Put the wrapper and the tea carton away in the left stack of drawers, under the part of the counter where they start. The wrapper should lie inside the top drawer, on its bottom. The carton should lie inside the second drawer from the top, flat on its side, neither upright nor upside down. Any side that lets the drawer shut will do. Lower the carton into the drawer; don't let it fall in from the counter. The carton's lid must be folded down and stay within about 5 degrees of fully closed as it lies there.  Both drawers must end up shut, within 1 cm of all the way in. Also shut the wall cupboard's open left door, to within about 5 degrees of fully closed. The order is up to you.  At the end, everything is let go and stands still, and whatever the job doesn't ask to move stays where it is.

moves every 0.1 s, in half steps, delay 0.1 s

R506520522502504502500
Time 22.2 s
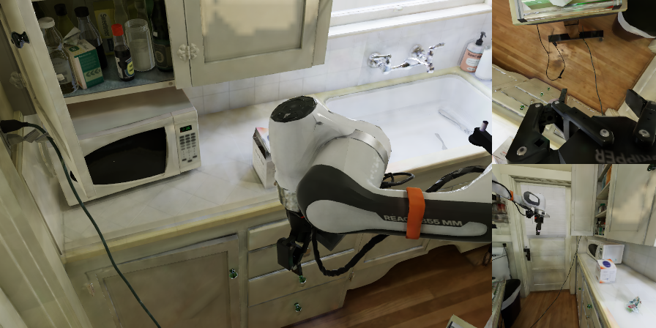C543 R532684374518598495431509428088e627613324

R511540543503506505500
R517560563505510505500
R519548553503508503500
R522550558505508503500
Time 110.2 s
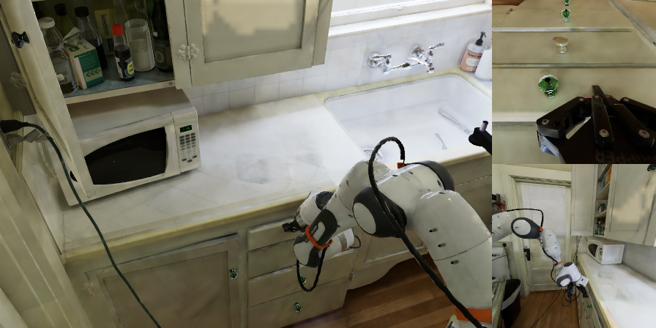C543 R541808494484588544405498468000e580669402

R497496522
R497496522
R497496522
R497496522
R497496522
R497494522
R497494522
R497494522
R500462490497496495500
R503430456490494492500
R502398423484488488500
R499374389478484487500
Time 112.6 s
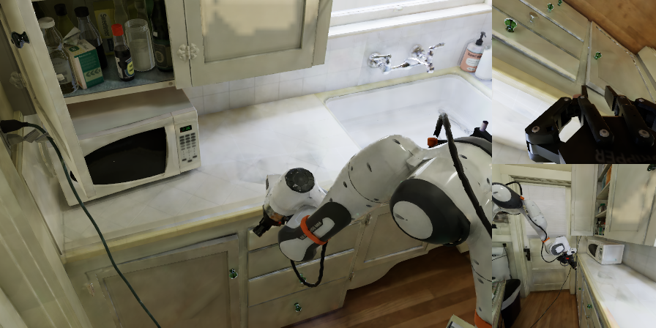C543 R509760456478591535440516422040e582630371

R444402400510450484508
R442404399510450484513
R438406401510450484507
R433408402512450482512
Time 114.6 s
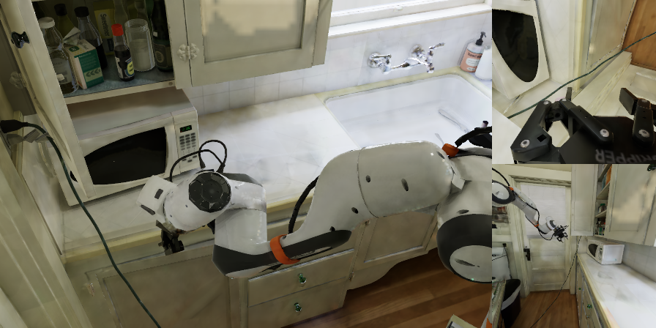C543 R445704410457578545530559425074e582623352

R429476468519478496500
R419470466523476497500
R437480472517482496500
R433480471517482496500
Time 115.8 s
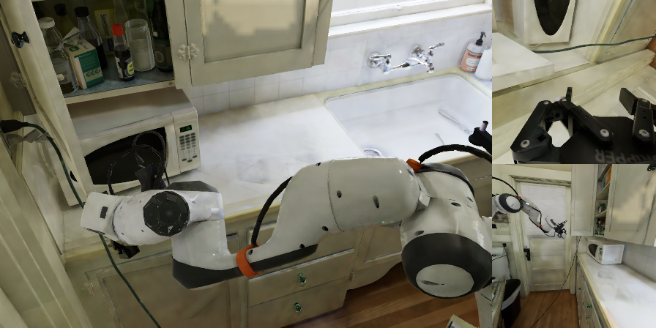C543 R420691400444567548546574450074e570631352

R468496487511492498500
R472496488511494498500
R474498488509494498500
R476498487509494498500
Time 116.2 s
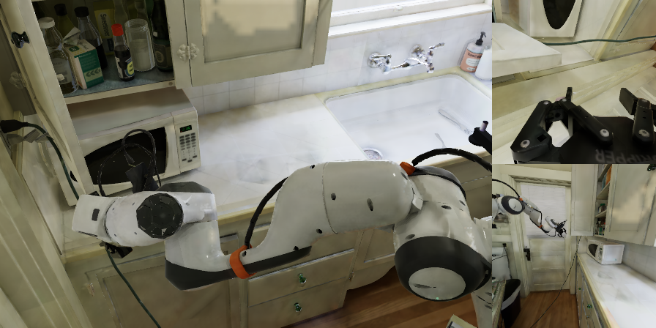C543 R416689399442566548547575454074e568632352

R476498487509494498500
R482500488509494498500
R486502489507496497500
R492504490505498497500
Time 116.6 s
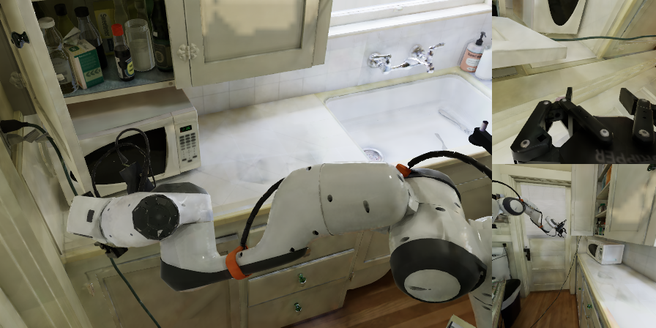C543 R414688398441565548548576456074e567633352

R494504490505498497500
R494506490505498497500
R496506491505498497500
R495506493
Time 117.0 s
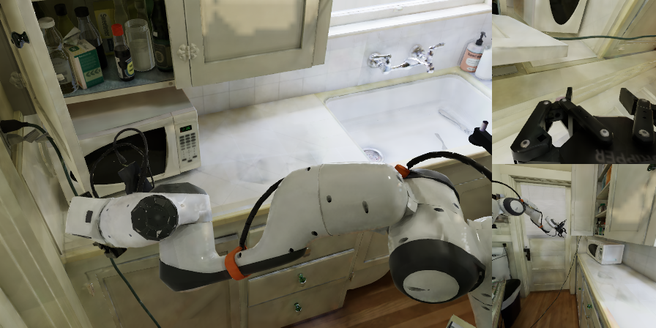C543 R414688398441564549548576457074e566634351

R497504495
hold
hold
hold
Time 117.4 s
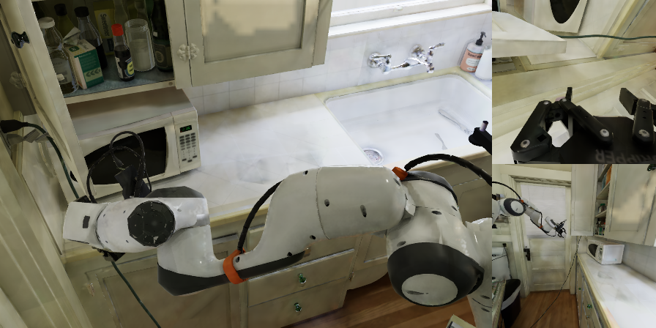C543 R413689397441564549549577459074e566634351

hold
hold
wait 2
R488500526
R474502554502502502500
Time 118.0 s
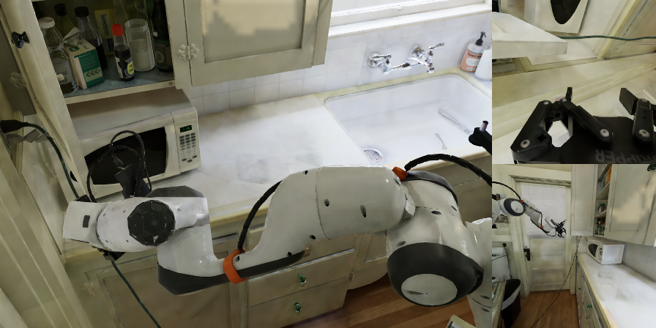C543 R413689398441564550549577459074e565635351

R470502561
R461506575501502504500
R454508580
R454506570
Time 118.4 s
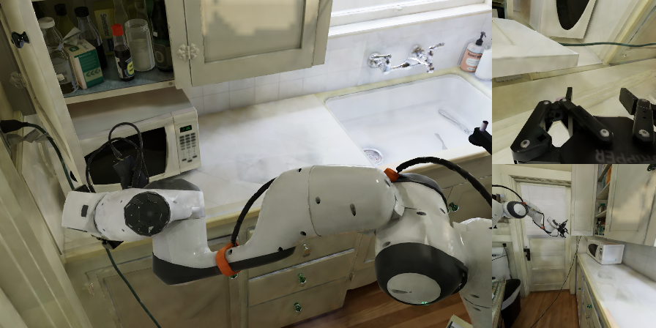C543 R410689408442562552548578460074e562639354

R469504557
R486502544
R501500531
R511498523
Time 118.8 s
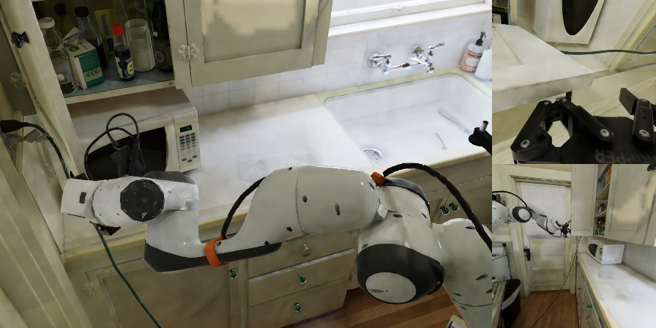C543 R407690416442562553547579461074e559644357

R519496518495498503500
R523498515495498503500
R532498515495498503500
R540500515495496503500
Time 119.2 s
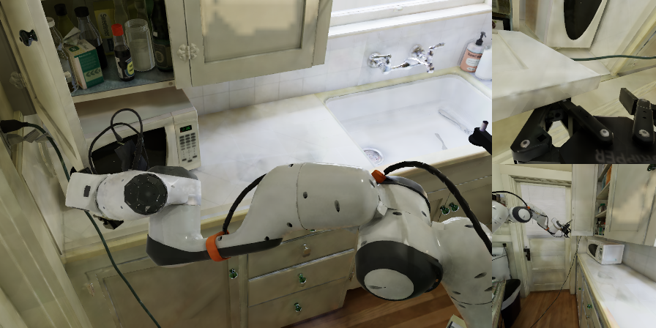C543 R408689420442561554547579460074e559644359

R555498522496496501500
R569498529
R583498543494500499500
R593496551491502496500
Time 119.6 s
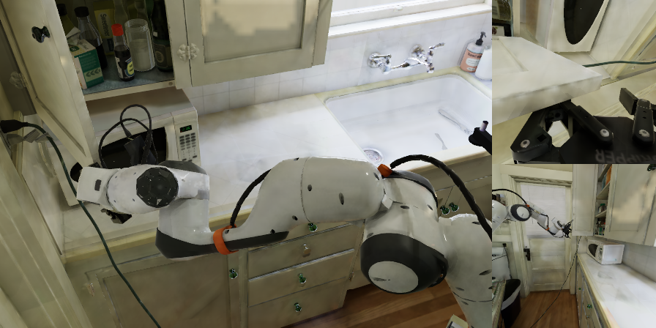C543 R414690425442561554546579460074e562641361

R589496550491502496500
R589496550489502495500
R584498547489500495500
R577500539489498495500
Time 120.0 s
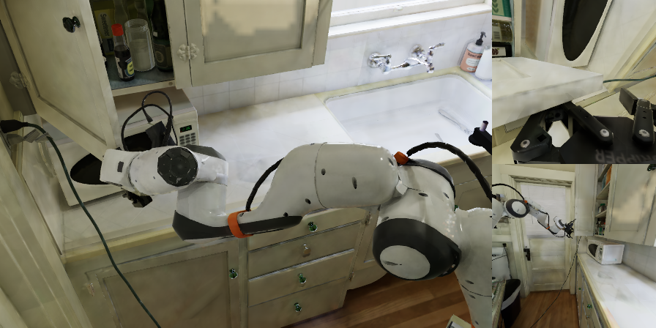C543 R424689437446564555547577457074e568637363

R575500543488496497500
R572502546488496497500
R568500545490496498500
R565500551492496500500
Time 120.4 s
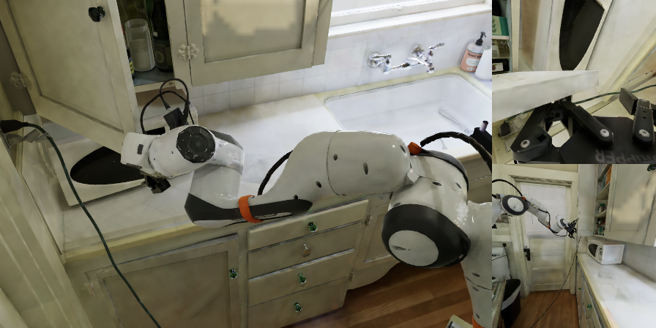C543 R434689447448567553549574455074e572635366

R562500554493496503500
R555500549495496503500
R552502554497496505500
R549502558497496505500
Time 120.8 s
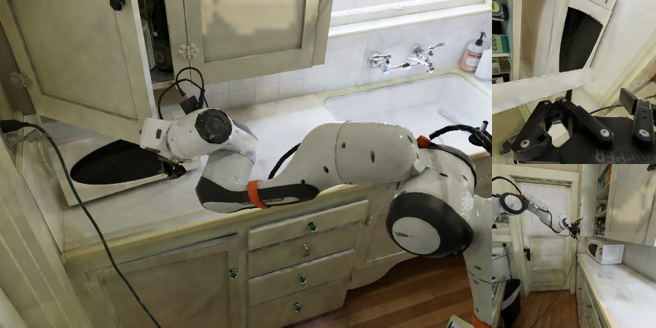C543 R441689459448567553550574455074e576634370

R543502556496498507500
R537504563498498508500
R530506570502498511500
R522506566502498511500
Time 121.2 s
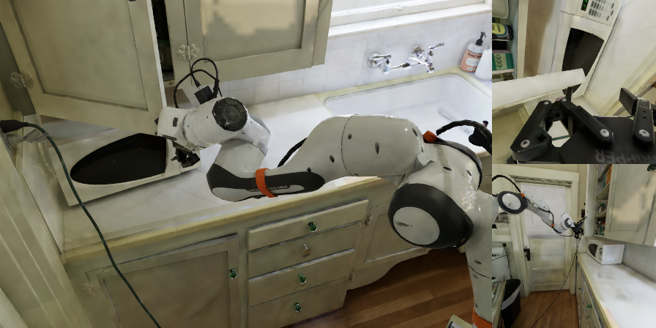C543 R448689470448566554549575455074e578635374

R516506575503498513500
R511504582505500515500
R505500581506500518500
R502502586508500520500
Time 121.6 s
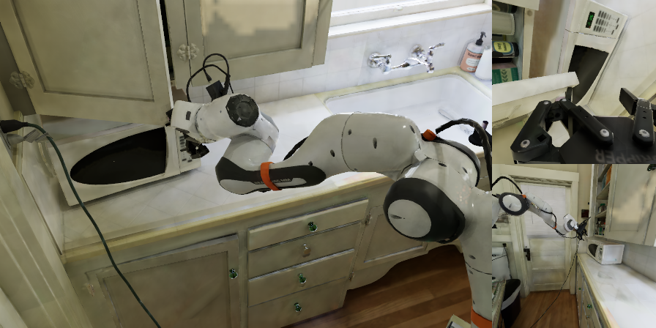C543 R452691481446562556546578457074e578639379

R498502594512502521500
R497500591512502519500
R493500597514504519500
R489498600516504520500
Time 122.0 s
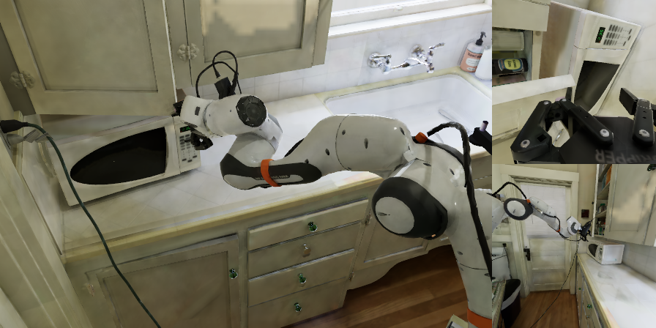C543 R453693494443556560539583461074e576645385

R488496594514504519500
R484494591515502517500
R484490584513500517500
R487488579511500515500
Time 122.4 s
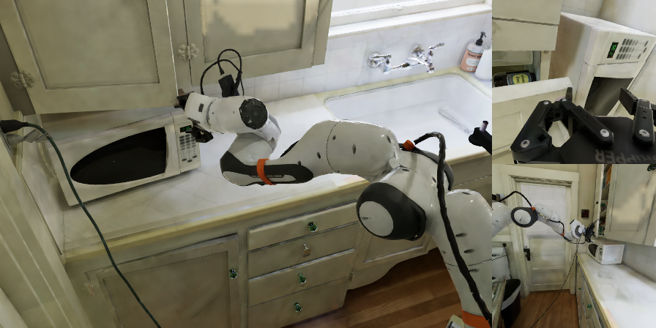C543 R452694506441549565534587465074e573655390

R489486571509500514500
R492486556507500514500
R494488548503500513500
R493488540502500511500
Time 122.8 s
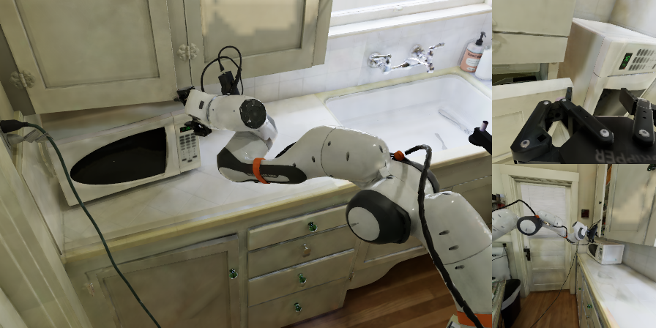C543 R451693513440544567532590470074e571665394

R494490538500500510500
R498490530500500510500
R500492529500500510500
R502492529498500508500
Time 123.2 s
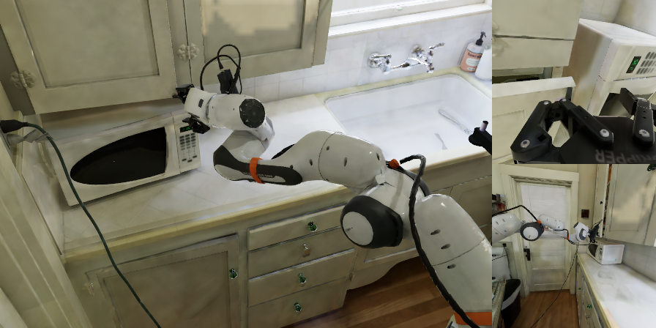C543 R449693516439541567530591472074e570672396

R501492531498502508500
R501492531498502508500
R505492526498502508500
R504494519498500508500
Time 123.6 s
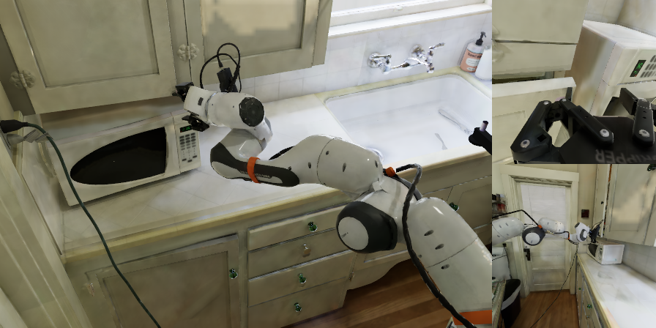C543 R449693519439541568530591472074e569678397

R503494513498500508500
R504494511496500507500
R504494509497502505500
R505492507497500505500
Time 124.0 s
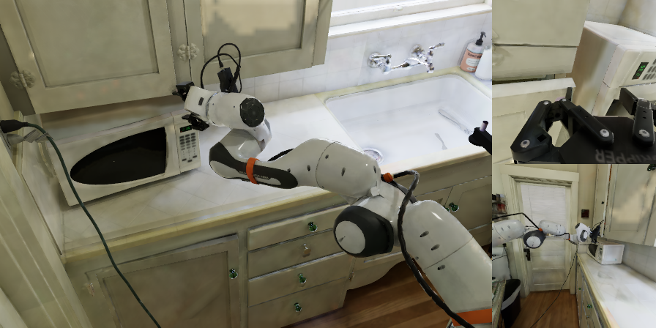C543 R449693520438540568528592472074e568681397

R505494507
R503498505
R503500503
R503502503
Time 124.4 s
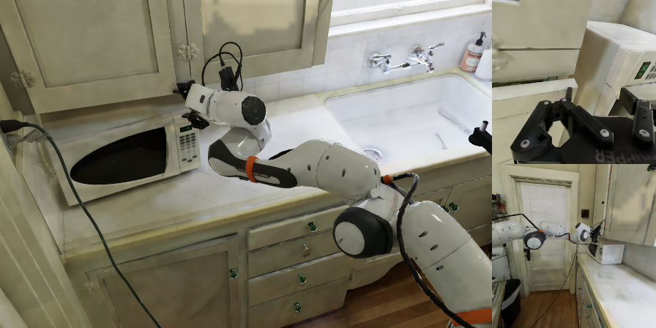C543 R449692520437539567527592471074e568682397

hold
hold
hold
hold
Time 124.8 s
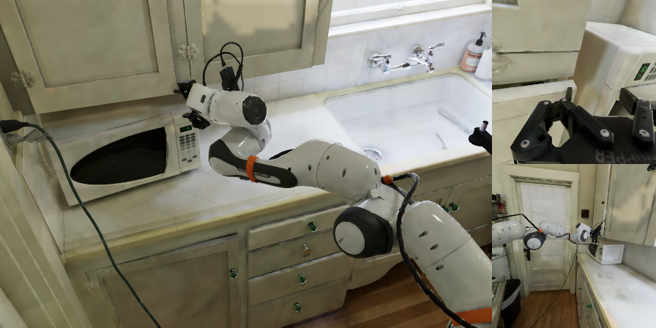C543 R449692521437539567527592471074e568681397

R510500484498500498505
R520502476497500497505
R541502454493502494500
R551502452492502492500
R570504440490504490500
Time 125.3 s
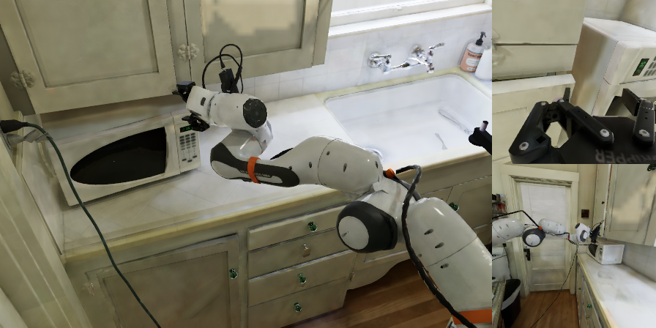C543 R449692517436539566527592472079e570674397

R584506434488504489500
R586510433488506489500
R577510445488506491500
R573510448490506492507
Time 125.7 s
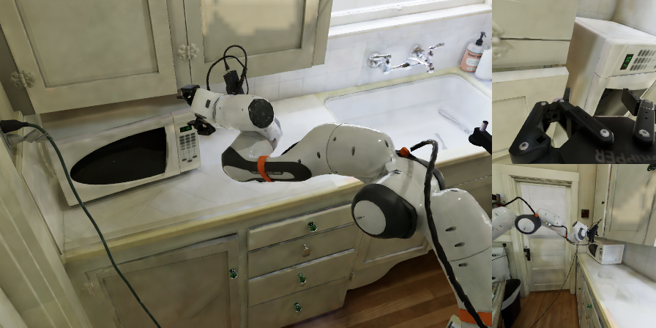C543 R455692510438544565531590469079e575659394

R567508453491504494507
R561508456493504496505
R558506461493504496500
R552506466495504497500
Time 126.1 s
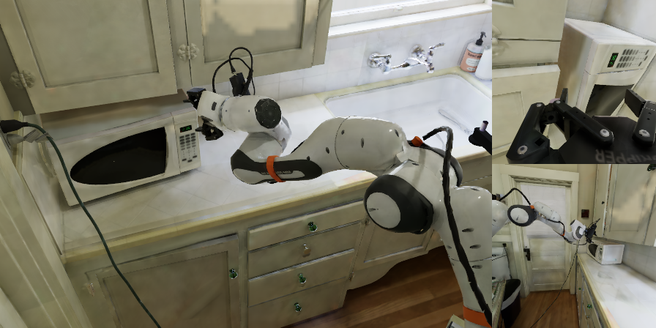C543 R459693505439547564533588466086e578650391

R550502470494504499500
R547502473494504499500
R544500475496506499500
R542500474496504499500
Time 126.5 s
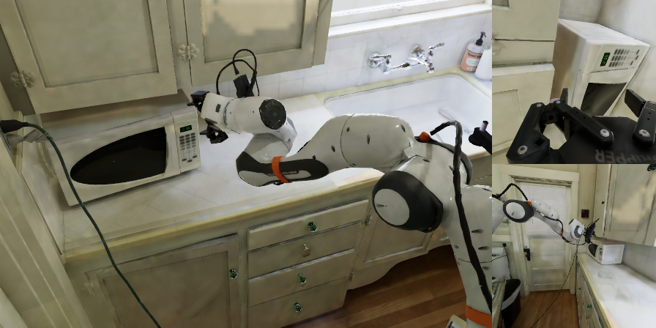C543 R462694503440549563535587465086e580646389

R536500477
R532498482
R529498488
R528498492498506502500
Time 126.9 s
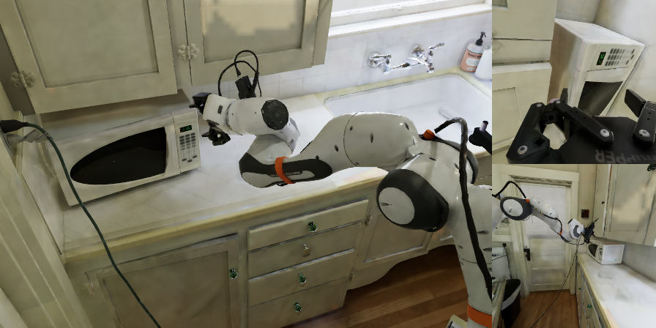C543 R463694501440550562536586465086e581644387

R528498492498506502500
R526498493
R522498493
R514500493
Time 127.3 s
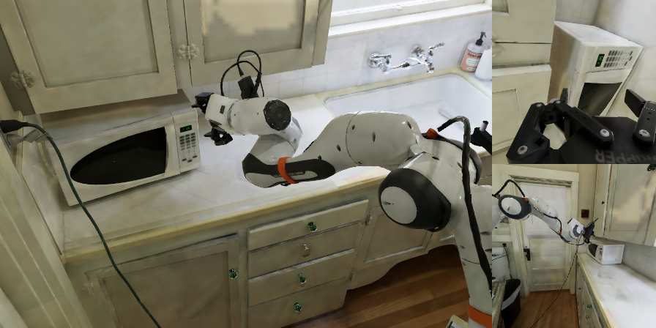C543 R466693501441550563535586464086e582642387

R506500493
R499502494
R497502497
R496502501
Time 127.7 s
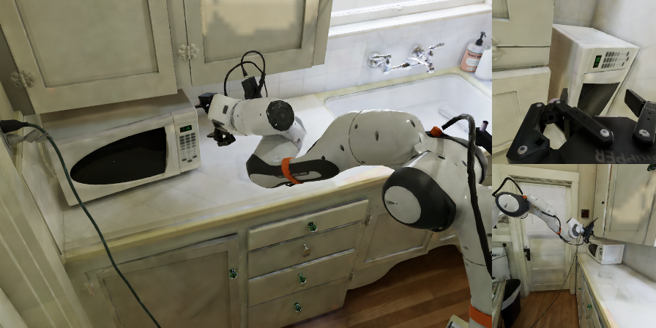C543 R467693500442551563534586463086e583641385

R497502503
R497500505
R497500503
R497500503
R497500503
R497500503
R497500503
R497500503
R497500503
R497500503
R497500503
R497500503
R497500503
R497500503
R497500503
hold
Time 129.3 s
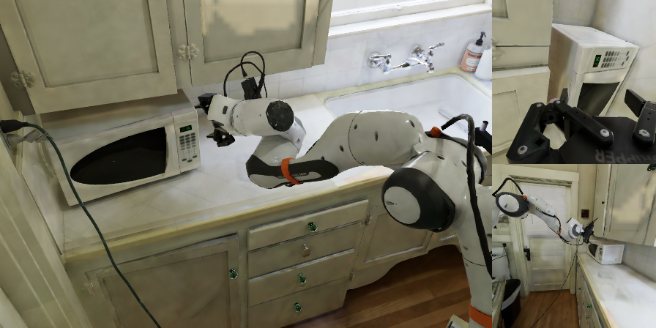C543 R467694500442551564534586463086e583641385

hold
hold
hold
hold
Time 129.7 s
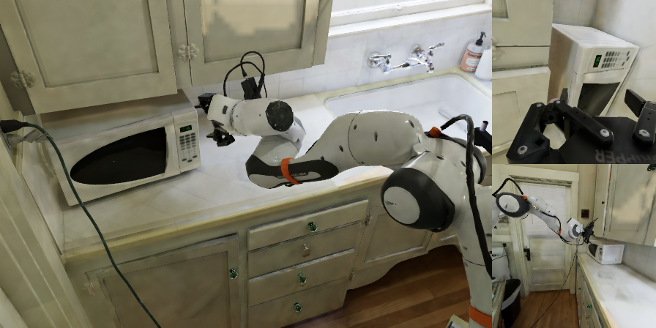C543 R467694500442551564534586463086e583641386

done
